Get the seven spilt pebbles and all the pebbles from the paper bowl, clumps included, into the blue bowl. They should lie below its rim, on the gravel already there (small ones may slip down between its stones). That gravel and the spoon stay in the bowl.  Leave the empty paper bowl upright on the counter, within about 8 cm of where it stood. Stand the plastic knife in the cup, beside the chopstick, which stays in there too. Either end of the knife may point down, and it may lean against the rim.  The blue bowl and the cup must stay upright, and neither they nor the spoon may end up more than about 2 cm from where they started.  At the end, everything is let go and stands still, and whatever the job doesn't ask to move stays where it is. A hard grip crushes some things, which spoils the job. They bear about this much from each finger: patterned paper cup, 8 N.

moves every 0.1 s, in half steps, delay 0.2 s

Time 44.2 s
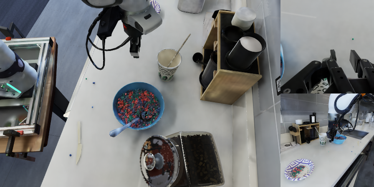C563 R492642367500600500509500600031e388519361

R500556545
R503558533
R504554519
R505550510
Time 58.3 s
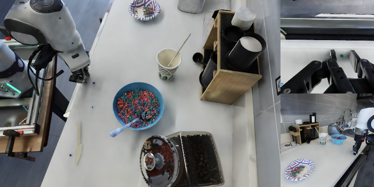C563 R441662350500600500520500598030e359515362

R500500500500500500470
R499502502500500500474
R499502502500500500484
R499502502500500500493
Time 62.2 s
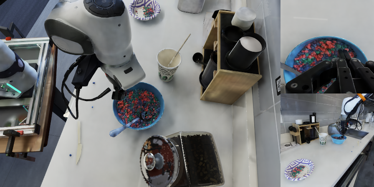C563 R482644323500600498517502598005e384518354

R527512476
R527512476504496500496
R523508482
R520506484
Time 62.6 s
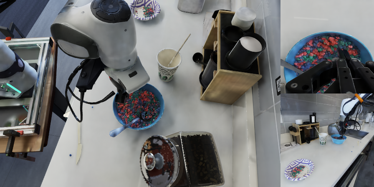C563 R484646322500600498517502599005e387519353

R517502487
R515500488
R514500490
R512500489
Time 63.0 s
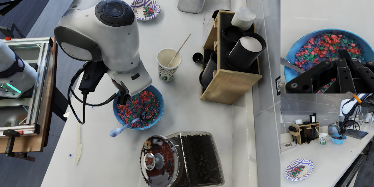C563 R485647321499600498517502599005e389520353

R511500490
R506500494
R503500499
R500500504
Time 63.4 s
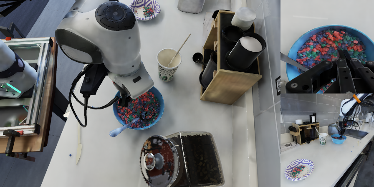C563 R487646319500600500516500599005e389520352

R499500506
R496498507
R495498504
R494498501
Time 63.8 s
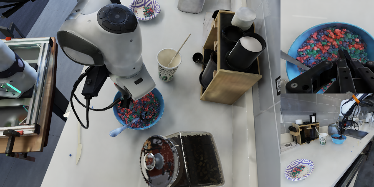C563 R487647320500600500515500599005e390520352

R496496500
R497496501
R497496501
hold
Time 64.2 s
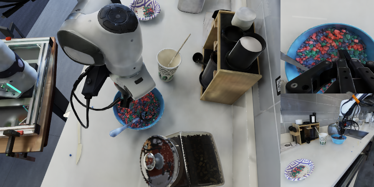C563 R487647319500600500515500599005e390520352

hold
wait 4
R497498501500500500526
R497500501500500500526
R497500501500500500523
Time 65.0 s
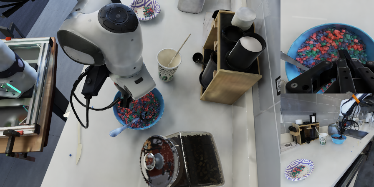C563 R487646320500600500515500599007e390520352

R499502502500500500514
R499502502500500500505
hold
hold
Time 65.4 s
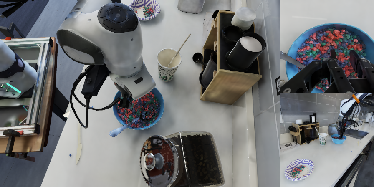C563 R487646320500600500515500599031e389520352

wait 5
R476468516
R455436531498498499500
R431434546
R416442556
R405460558
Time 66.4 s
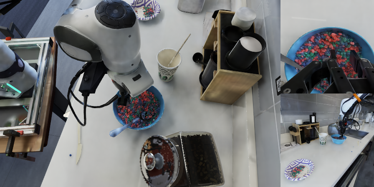C563 R483642323499600501515499599031e385518354

R425480540
R426490539496498500500
R427494541
R421496547496496500500
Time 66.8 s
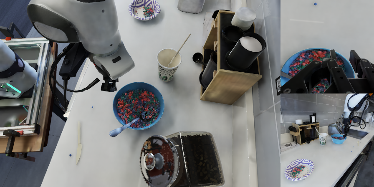C563 R471638331499600502514498599031e370515358

R440494536495496497500
R439502537495496497500
R436508538495498497500
R430518544495498497500
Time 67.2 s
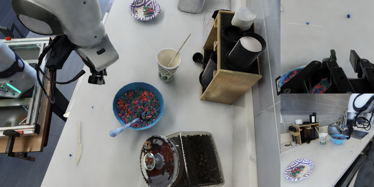C563 R462638337498600502513498599031e362515360

R440540540494498494500
R453558534494496491500
R467568526494496491500
R482554517495498492500
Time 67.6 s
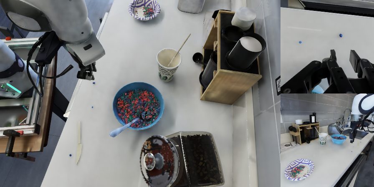C563 R450645344497600502512498599031e355515362

R497550508495498492500
R511546502497498493500
R517546499496498495500
R519544500
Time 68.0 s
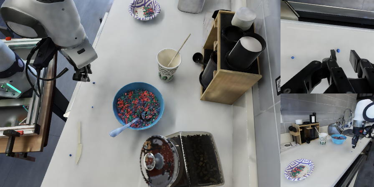C563 R447653345498600501511499599031e357515361

R522538499
R522532499
R522526499496498495500
R521524501496498495500
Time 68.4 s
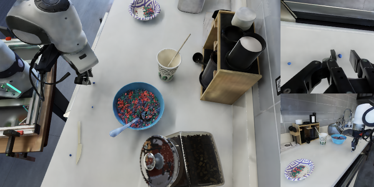C563 R446657345498600501511499599031e361515361

R519522500496498495500
R519522500496498495500
R519516500496498495500
R519512500496498495500
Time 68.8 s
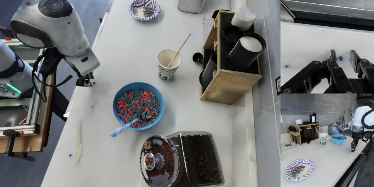C563 R447660345498600501511499599031e365515360

R519506500496498495500
R519504500497498493500
R519502500497498493500
R519502500497498493500
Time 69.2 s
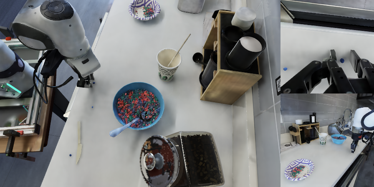C563 R447662345498600501511499599031e366515360

R514502500
R510502499
R506502499
hold
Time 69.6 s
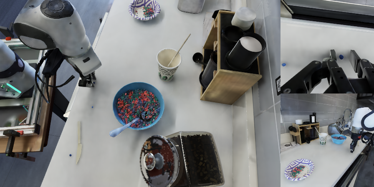C563 R449662346500600500510500599031e367515359

hold
hold
hold
hold
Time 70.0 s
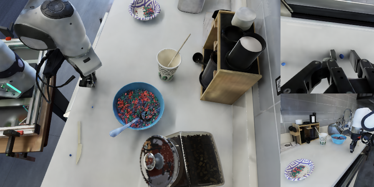C563 R449662345501600500511500599031e367515359

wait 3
R501500498499500502470
R501500498499500502470
R500500500499500502473
R500502500502500501483
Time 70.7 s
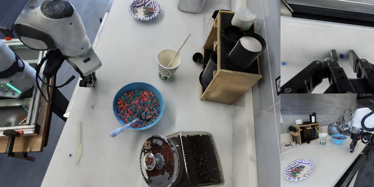C563 R449662345501600500510500599013e367515359

R497502501502500501493
R499502502502500501495
R499500502502500501495
R499500502502500501495
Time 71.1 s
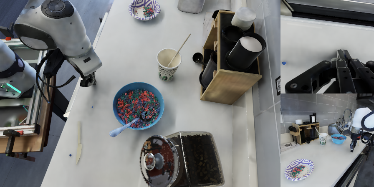C563 R449662345501600500510500599006e367515359

R499500502
R497500501
R499500502
R499500502
R497500501
R497500501
R497500501
R497500501
R515466488
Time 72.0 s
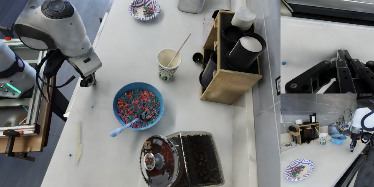C563 R449662345500600500511500599006e367515359

R529430476
R549398463
R559376454
R568376444
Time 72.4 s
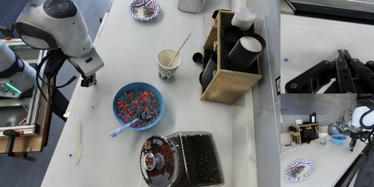C563 R452657343498600501510499599006e366515359

R571386436
R574420431
R576450427
R570476433
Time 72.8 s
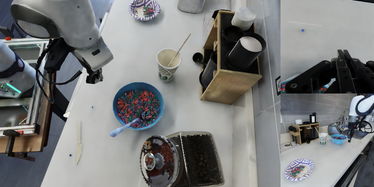C563 R463640336500600502510498599006e364515359

R573502432
R575518434
R573526437
R557522451
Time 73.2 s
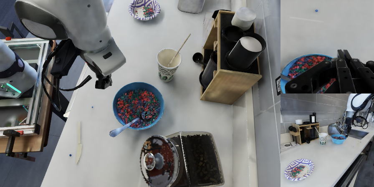C563 R473637327501600501510499600006e372516356

R547526459
R540524466
R535524470
R532522471
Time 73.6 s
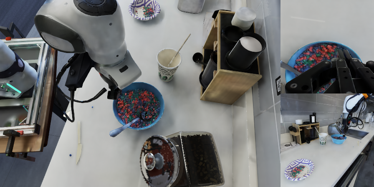C563 R479641323499600501510499600006e380517354

R530520471
R529516473
R526514474496502495495
R527514476496502495495
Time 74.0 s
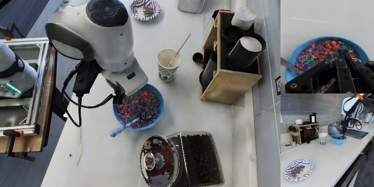C563 R482644321497600502510499600006e386519353

R527514476497502493495
R524512477497502493495
R520510479497502493495
R516506482497500493495
